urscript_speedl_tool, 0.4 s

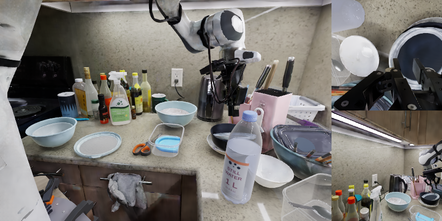R 241 226 567, 5 95 -31, -13 32 94, 25. Camera 400, 0 36 93, 100 0 0

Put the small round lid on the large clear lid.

speedl(in_tool([-0.026, -0.013, 0.018, 0.05, 0.03, 0.05]), a=5)
rq_move(183)
